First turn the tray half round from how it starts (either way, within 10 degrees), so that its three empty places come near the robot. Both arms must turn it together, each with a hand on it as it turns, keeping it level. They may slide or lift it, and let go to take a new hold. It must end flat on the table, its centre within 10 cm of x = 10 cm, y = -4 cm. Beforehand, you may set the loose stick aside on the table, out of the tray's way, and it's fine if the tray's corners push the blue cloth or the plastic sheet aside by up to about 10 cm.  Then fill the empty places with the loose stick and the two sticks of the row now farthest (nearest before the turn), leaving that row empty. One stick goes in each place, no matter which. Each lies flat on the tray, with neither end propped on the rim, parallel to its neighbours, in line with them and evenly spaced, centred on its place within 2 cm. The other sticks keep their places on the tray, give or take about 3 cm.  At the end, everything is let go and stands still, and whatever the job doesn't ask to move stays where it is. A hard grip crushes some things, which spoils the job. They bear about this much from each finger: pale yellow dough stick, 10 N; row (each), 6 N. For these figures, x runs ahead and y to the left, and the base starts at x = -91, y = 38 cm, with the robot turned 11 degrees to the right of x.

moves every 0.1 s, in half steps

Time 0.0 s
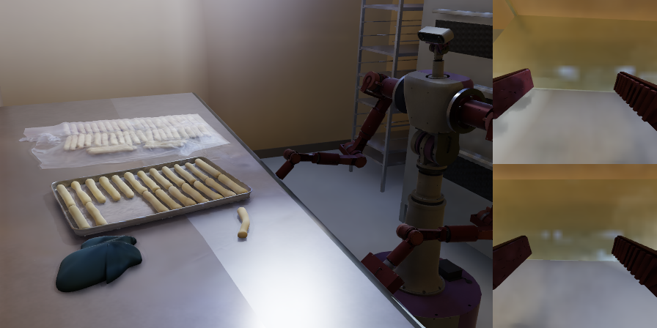C520 R503748785433568471463503593092e636709847 L586754608429565473464499593092e727710657 E500528

R499500513e503500510
R502510555500504500500e511500539 L507502494
R504508605499510502500e523498573 L507502494
R506502649499512504500e533492608 L503500497
R511488680498512506500e542478635
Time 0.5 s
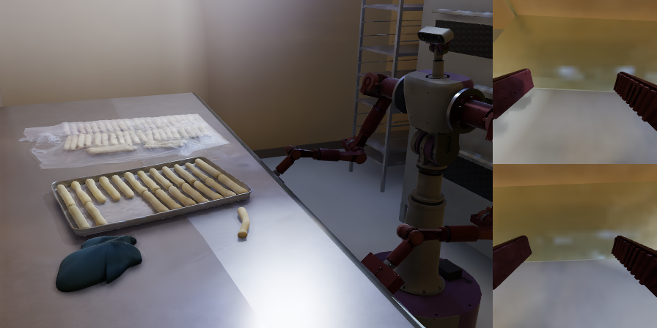C520 R502746809428565475469503595092e641706864 L586754608429565473464499593092e727710657 E500528

R517468698499510508500e548460656
R524440696502508512500e551438671
R531412678504502512500e551412675
R535390645504496512500e544386672
R540376602503490510500e533362661
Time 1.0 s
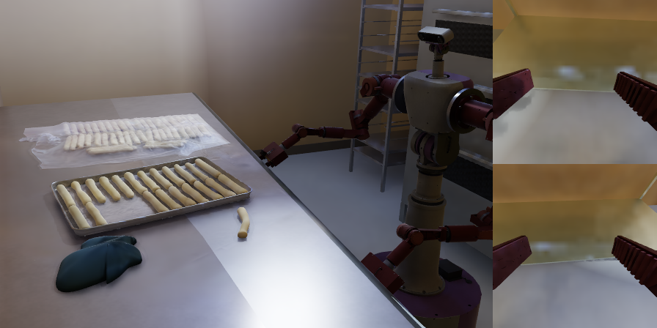C520 R508721853420555476472500596092e653685906 L586753608429565473465499593092e727710657 E500528

R543370555503482508500e516342644
R550380504503476503500e502332621
R556396462501472498500e483330594
R561418431500470494500e468334571
R566440414499470491500e459352546
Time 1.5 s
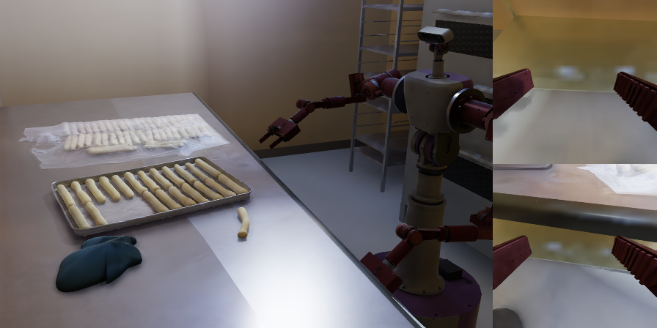C520 R522690847426552457450500587092e651645933 L585753609429565474465499594092e726710656 E500528

R566462412499472487500e453372527
R561480421499478487500e454398512
R549492440500484489500e464426505
R533500465501490492500e476456501
R513504490502496494500e489482500
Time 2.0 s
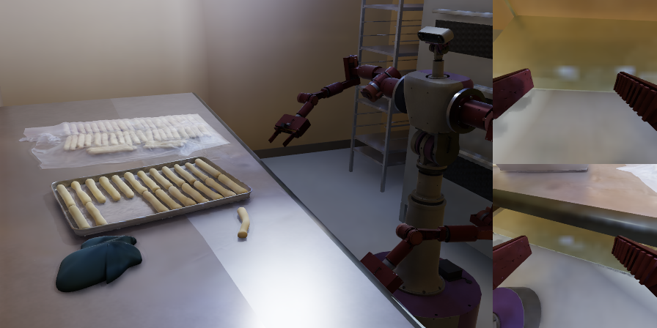C520 R534684830438556446437505577092e643623937 L585753609429565474465499594092e726710656 E500528

R504508500
R501506503
R503506503
R503506503
R504506501
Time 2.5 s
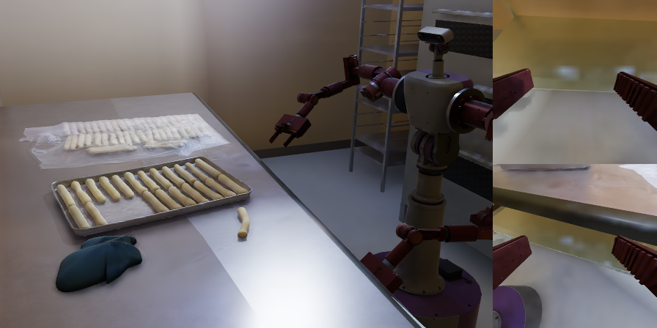C520 R534685830439557446437506577092e642623937 L585753609429565474465499594092e726710656 E500528

R502504501
hold
R495500507502502501500e498498499
R476496523507504498500e486478499
R454488540516504498500e464448494
R432474549525506497500e443422486
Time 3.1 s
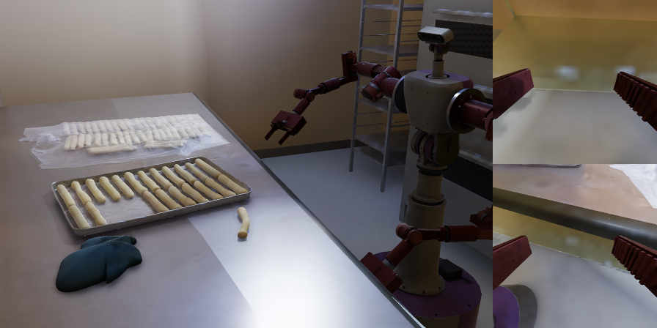C520 R527683836438562453439500580092e637615935 L585753609429565474465499594092e726710656 E500528

R418466545527508496500e420406475
R401446528529506498500e404398459
R392432497530506499500e385398436
R393424450527504497500e370406413
R404434403523502496500e363420389
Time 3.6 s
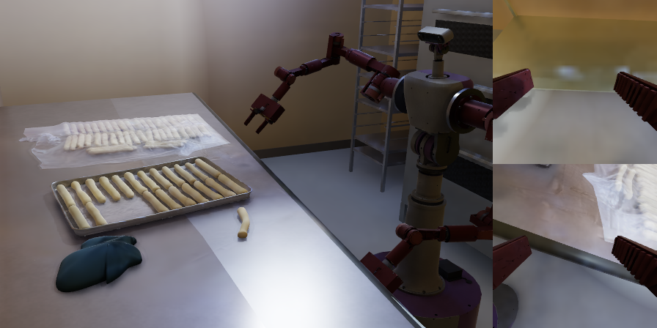C520 R503668838437573473444482581092e613592923 L585753609429565474465499594092e726710656 E500528

R422446358517500494500e364440370
R445458316512496492500e366462352
R474484290504496489500e379488342
R506506279500496483500e395510339
R534520279499496480500e411528341
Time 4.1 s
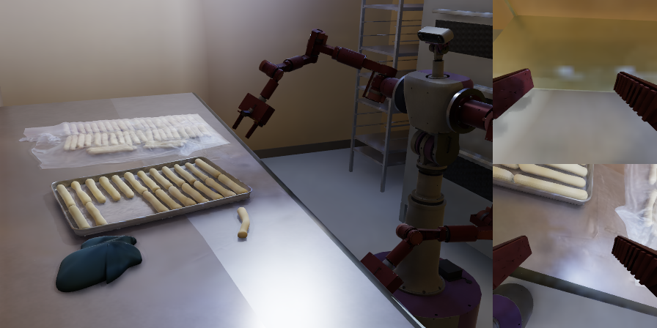C520 R490659790445581479442481579092e579584884 L585754609429565474465499594092e727710656 E500528

R556530294497496480500e433538352
R567536320495496479500e454542371
R570534353495496481500e469540393
R557526398497498486500e482532424
R537516439499498491500e490520453
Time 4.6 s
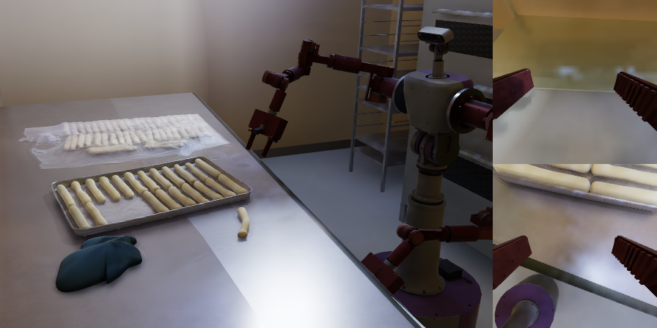C520 R507668744461588474437496578092e566594851 L586754608429565473464499593092e727710657 E500528

R513506477e498506482
R504500495
hold
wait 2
L491486501498504499500e495498485
L478454506491516494500e487492450
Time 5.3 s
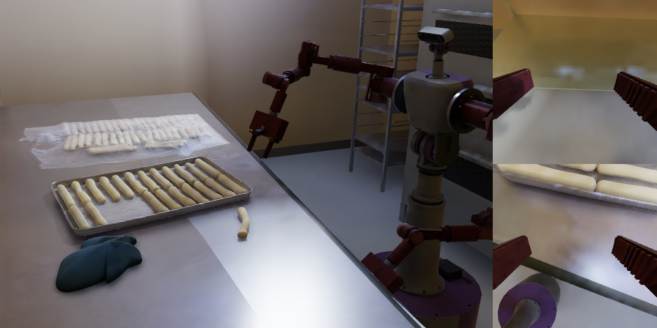C520 R508668743462589474437496578092e566595849 L586752609430566475467501594092e727709653 E500528

L471424519483530489500e479480410
L472404532477542482500e473464378
L499416547472552472500e471448360
L537440549470556462500e477432358
L569468538470554456500e483424369
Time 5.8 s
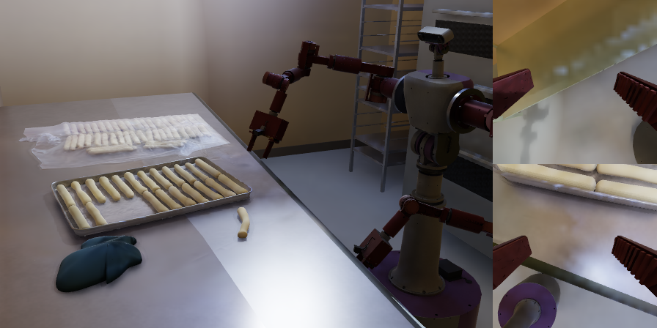C520 R508668743462589474437496578092e566595849 L588734621441580488516526595092e721698622 E500528

L589488524472546457500e491426391
L587498508476536463500e499436420
L561502498485522477500e501460453
L523500496495506491500e502484484
L503500497
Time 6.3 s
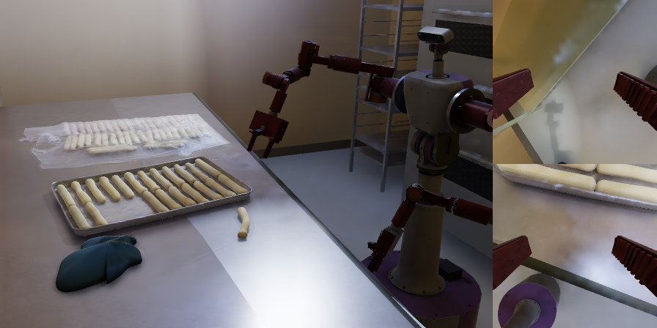C520 R508668743462589474437496578092e566595849 L603733623458590488543532584092e720686606 E500528

hold
hold
hold
L496494505500502500500e497498497
L489484513500508500500e485490490
L478468524500516500500e471478480
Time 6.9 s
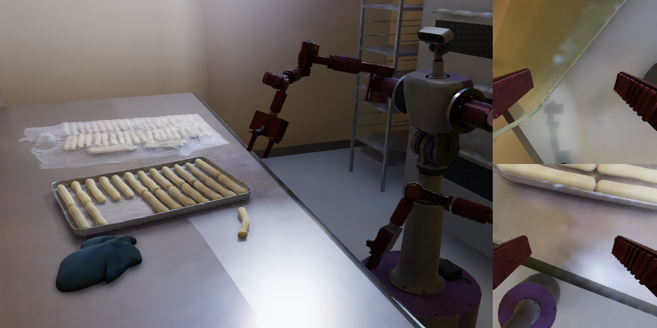C520 R508668743462589474437496578092e566595849 L602732625458590490547531583092e717684604 E500528

L469454535498522499500e453464471
L465440540496526499500e441450464
L467432541495532496500e434438459
L474426539494534493500e433424458
L484420536493534491500e433410457
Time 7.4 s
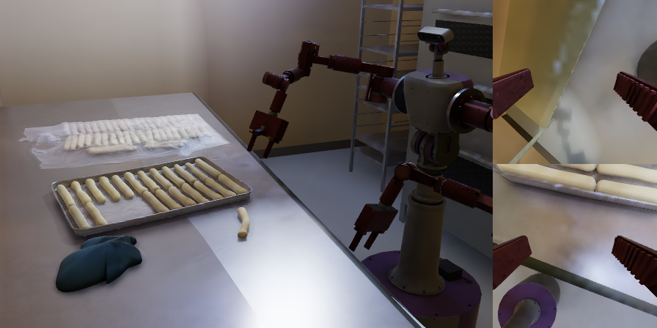C520 R508668743462589474437496578092e566595849 L595718635460592498567531567092e703671596 E500528

L495420528491536490500e440396457
L508420518490536487500e447386460
L521422506487532484500e456380464
L530422499488528482500e467376470
L540422490490526481500e481376473
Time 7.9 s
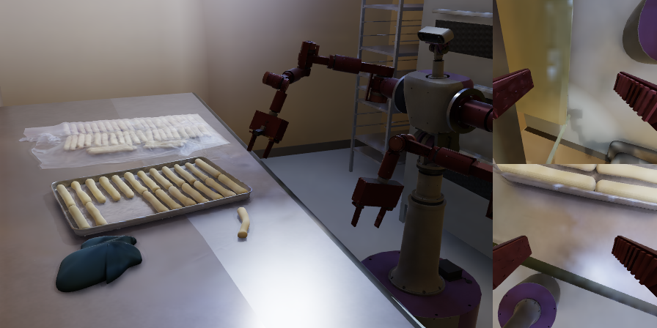C520 R508668743462589474437496578092e566595849 L601696640476597500591522536092e690637585 E500528

L547424484492522482500e495378479
L552428482494518483500e504384484
L554430483496514483500e513394490
L553434484498510484500e517404494
L552440488500508485500e520416497
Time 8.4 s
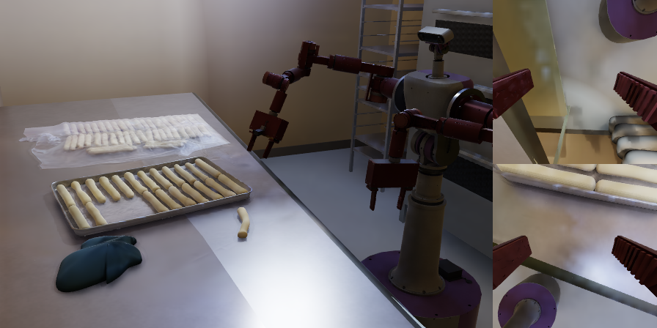C520 R508668743462589474437496578092e566595849 L616679636494600499597507521092e692610581 E500528

L545448490501506487500e522432500
L537458493501504492500e522446500
L527470498502504494500e517462500
L515482500e510478502
L504492500e502492501
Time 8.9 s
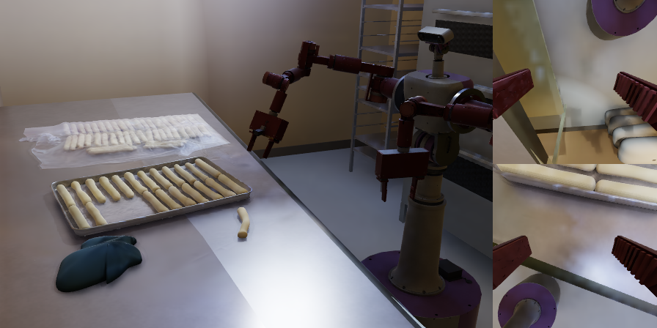C520 R508668743462589474437496578092e566595849 L624671635500600500598500518092e696598581 E500528

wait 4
B505499498
B510499498
B515498497
B518497497
B519496496
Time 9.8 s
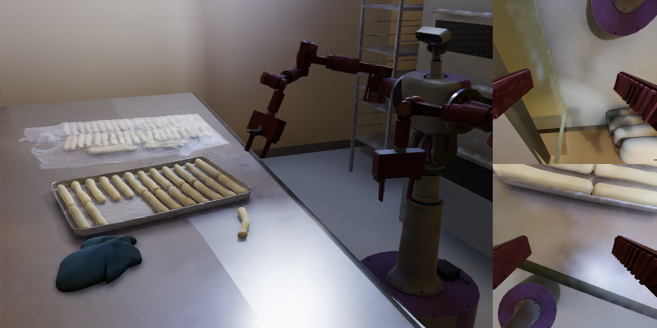C520 R505668743462589474438496578092e563595849 L620671634500600500598500518092e692598580 E500528

B519496496
B519496496
B519496496
B520496497
B520496497
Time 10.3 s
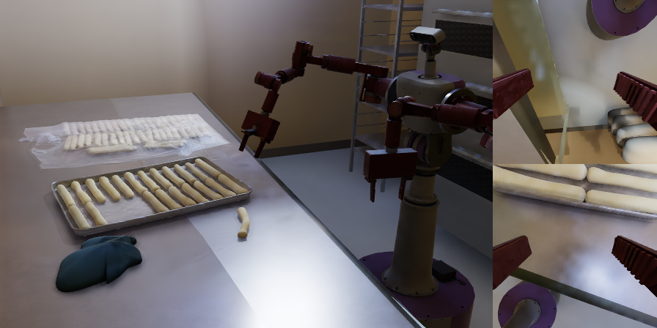C520 R499668743462589474438496579092e558595848 L613671634500600500599500517092e685598579 E500528

B520495497
B519495496
B519495496
B519496496
B519496496
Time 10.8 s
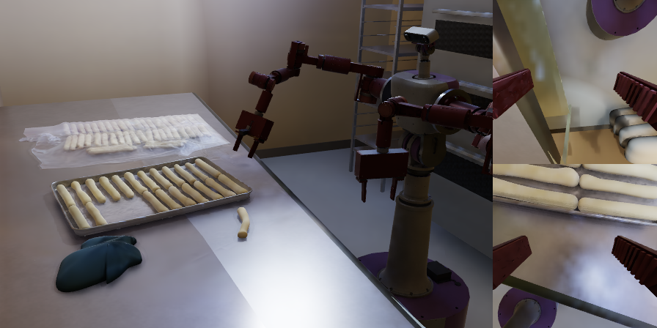C520 R492668744461589475439496579092e553595848 L606671633500600500599500516092e677598578 E500528

B520496496
B520496496
B520496496
B520496497
B519496497
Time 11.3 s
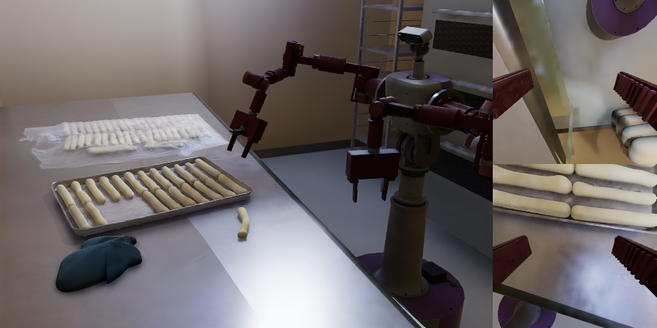C520 R486668744461589475440496580092e547595848 L598671633500600500599500515092e669598577 E500528

B519495497
B519495496
B519495496
B520496496
B520496496
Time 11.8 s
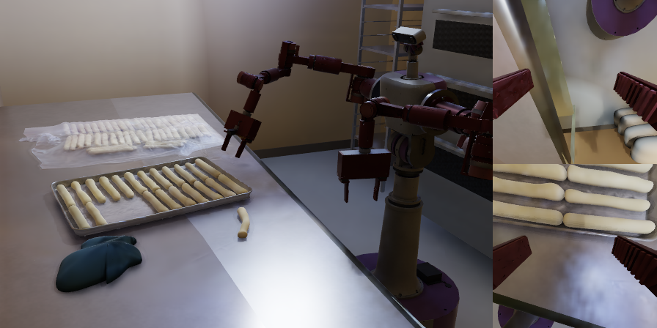C520 R480668745461589475440496580092e542595848 L591671632500600500599500514092e661598576 E500528

B520496497
B520496497
B519496497
B519496496
B519496496
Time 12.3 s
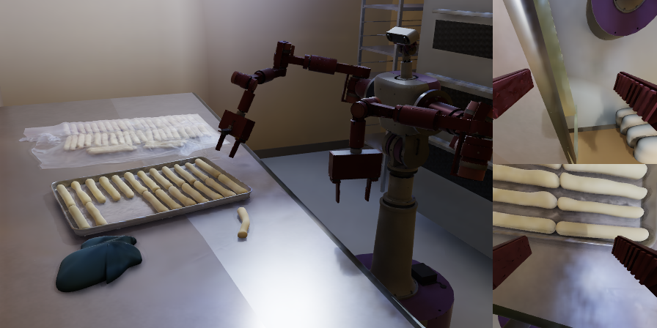C520 R474668745461589476441496581092e537595848 L585671632500600500599500513092e655598575 E500528

B519495496
B519495496
B520495496
B520496497
B520496497
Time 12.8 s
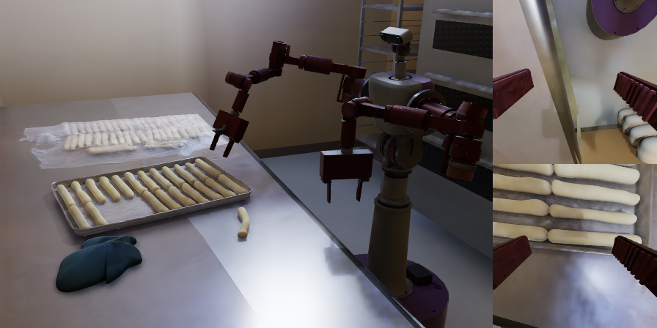C520 R467668746461589476442496581092e531595848 L577671632500600500599500512092e646598574 E500528

B520496497
B519496496
B519496496
B519496496
B519496496
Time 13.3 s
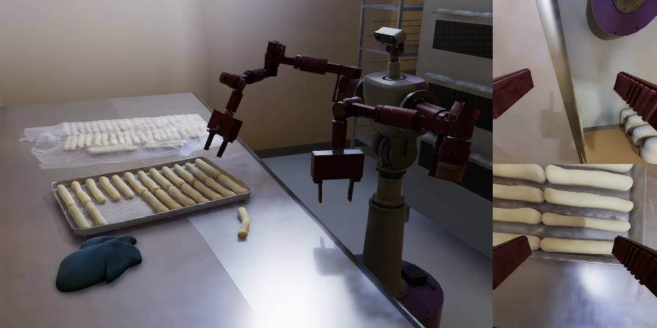C520 R462668746460589476443496582092e527595848 L570671631500600500599500511092e639598573 E500528

B520495497
B520495497
B520495497
B520496496
B519496496
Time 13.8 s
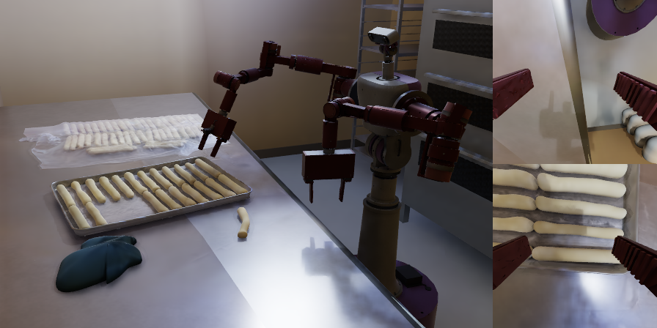C520 R456668747460589477443496582092e521595849 L563671631500600500599500511092e631598572 E500528

B519496496
B519496496
B519496496
B520496497
B520496496
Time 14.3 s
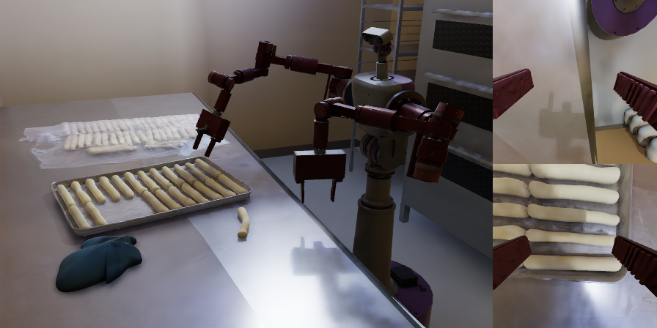C520 R450668748460589477444496583092e516595849 L556671631500600500600500510092e624598571 E500528

B520496496
B520495496
B519495496
B519495497
B519496497
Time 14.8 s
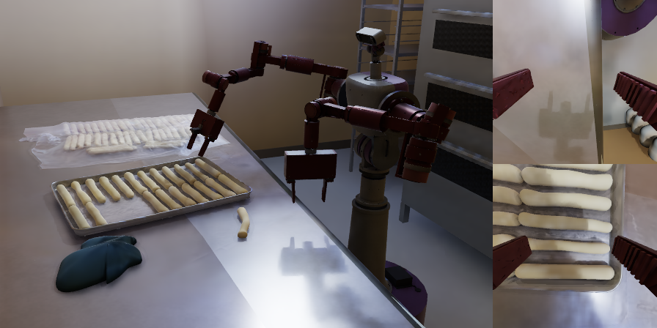C520 R443668749460589477445496583092e510595849 L548671631500600500600500509092e615598571 E500528

B520496497
B520496496
B520496496
B520496496
B519496496
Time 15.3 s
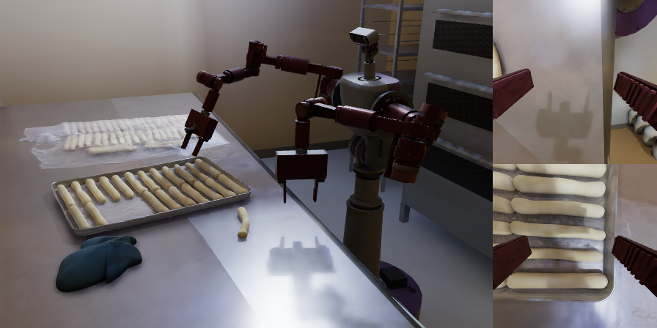C520 R436668750460589478446496584092e505595849 L541671631500600500600500508092e607598570 E500528

B519496497
B519496496
B519496496
B520495496
B520495496
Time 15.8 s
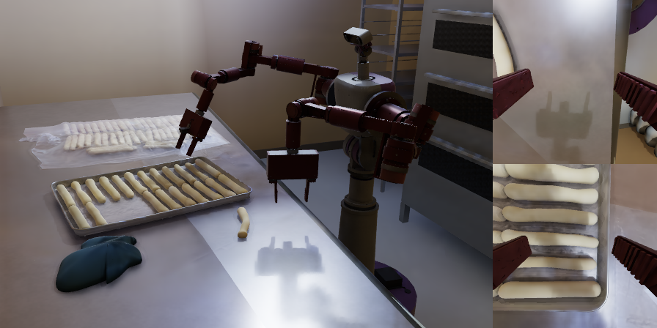C520 R430668751459589478446496584092e500595850 L534671631500600500600500507092e600598569 E500528

B520495497
B520496497
B520496497
B519496496
B519496496
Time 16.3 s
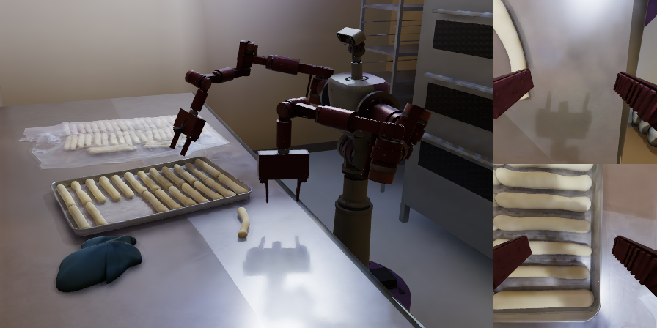C520 R424668752459589478447496585092e494595850 L526671631500600500600500506092e592598569 E500528

B519496496
B520496496
B520496496
B520496497
B520496497
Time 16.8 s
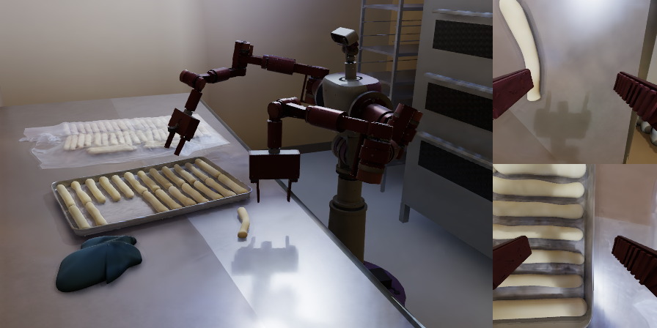C520 R418668753459589479448496585092e489595851 L519671631500600500600500505092e584598569 E500528

B519496497
B519495496
B519495496
B520495496
B520496496
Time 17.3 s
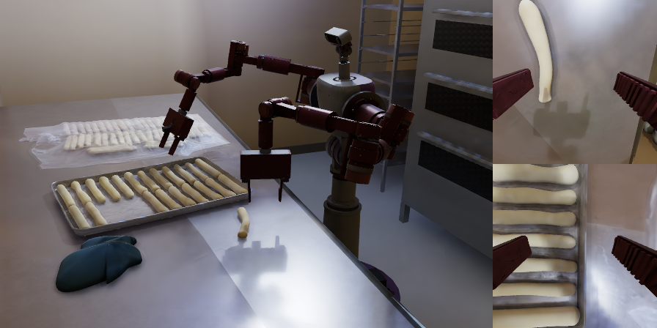C520 R412668754459589479448496586092e484595851 L513671632500600500600500505092e577598568 E500528

B520496496
B520496497
B520496497
B519496497
B519496496
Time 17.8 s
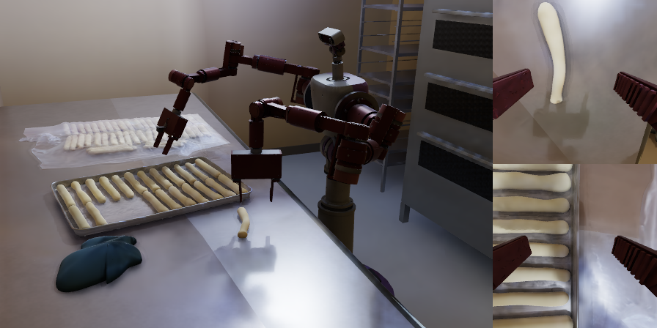C520 R406668755459589480449496586092e478595852 L505671632500600500600500504092e569598568 E500528

B519496496
B520496496
B520496496
B515496497
B510497499
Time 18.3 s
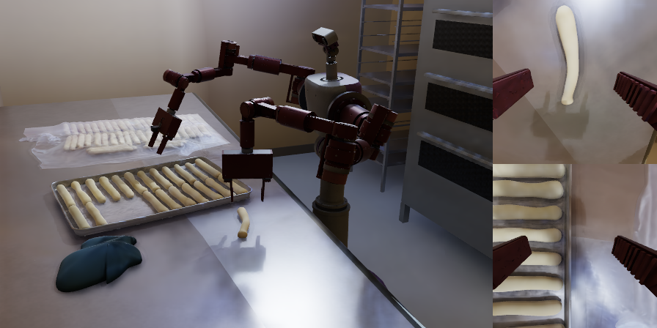C520 R400668756458589480450496586092e474595852 L498671632500600500600500503092e562598568 E500528

B505498499
hold
hold
hold
R500508500498502502460 L500510498500500500460
R500516498497504503460 L501518496498500498460
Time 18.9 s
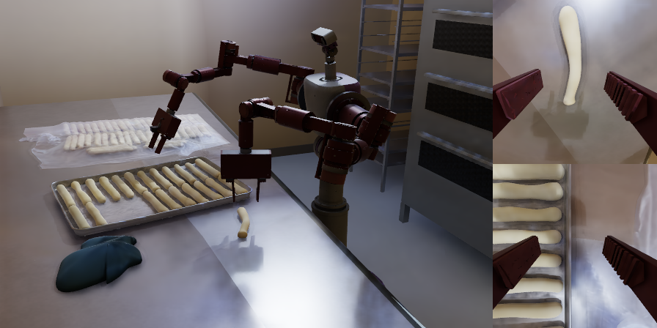C520 R399669756458588479451497587064e473595853 L497671632500600500600500503063e561598568 E500528

R500514498499502506460 L501518496498500498466
R502512498499500504468 L500516498500500500479
R502512498500500500485 L500516498500500500493
R500512498500500500495 L500516498e499524496
R500512500 L500514498e501528496
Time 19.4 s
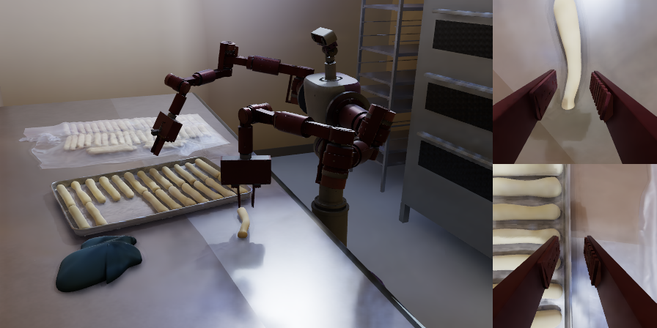C520 R400672756456587479452496588026e473596853 L497676631501600499600499502036e560602567 E500528

R502510500 L500512498
R502508498 L500510498
R500508498 L500510498
R500508500 L500510498
R500506498 L500508500
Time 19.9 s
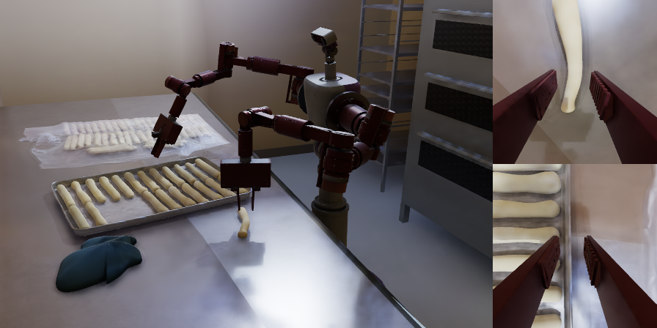C520 R400675756456587479452496588026e472597853 L497678631501600499600499502036e560604567 E500528

R500506498 L500506498e500520498
R502506500 L500506498e501524496
R500506500 L502510500
R500506500 L500508500
R500506498 L500508498
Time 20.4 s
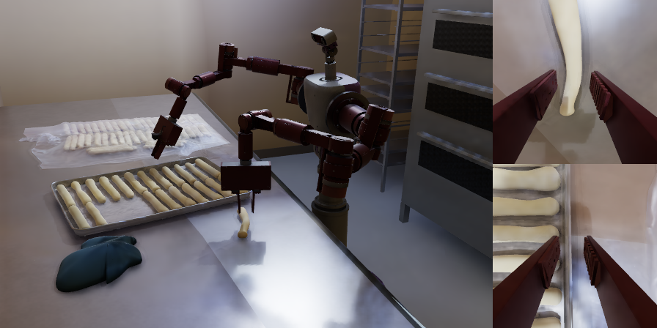C520 R400676756456587479452496588026e472598853 L497680631501600499600499502036e560608567 E500528

R500504498 L500506498
R502504500 L500506500
R500506500 L498506500e500520498
R500506498 L500506498e502524498
R500504498 L500508500
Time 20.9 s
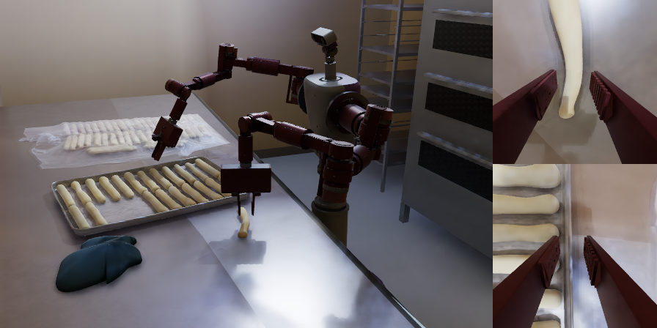C520 R400678756456587479452496588026e472598853 L497682630501600499600499502036e560611566 E500528

L500504500
hold
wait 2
L500510502
L501522506500498500500
L501528504
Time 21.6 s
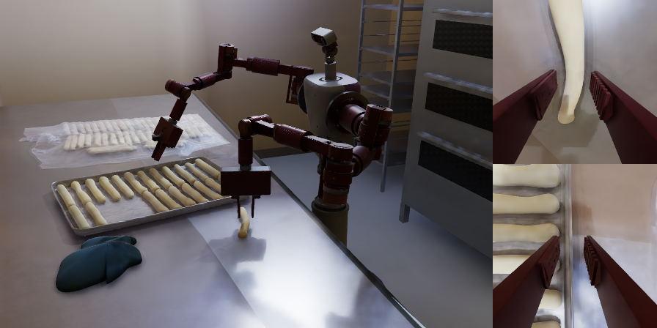C520 R400678756456587479452496588026e472598853 L497685631501600499600499503036e560612566 E500528

L500526500
L500524500
L500522500e502528498
L500518500e502528498
L502514500
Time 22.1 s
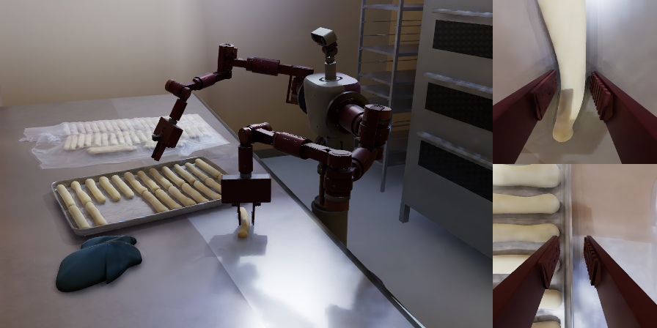C520 R400678756456587479452496588026e472598853 L497691630501600499600499503036e560617566 E500528

L502506500500500500495
L500502500500500500495
L500500500500500500495
L500500500500500500495
L500500500500500500495
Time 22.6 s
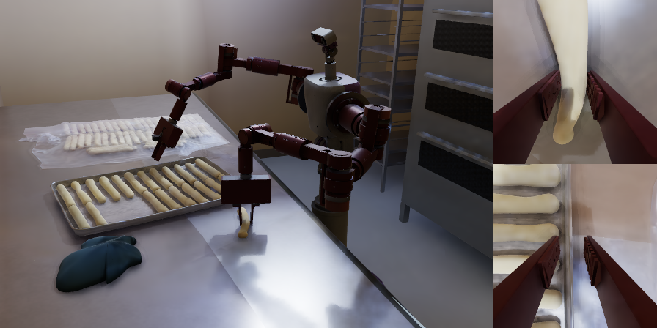C520 R400678756456587479452496588026e472598853 L497692630501600499600499503027e560617566 E500528

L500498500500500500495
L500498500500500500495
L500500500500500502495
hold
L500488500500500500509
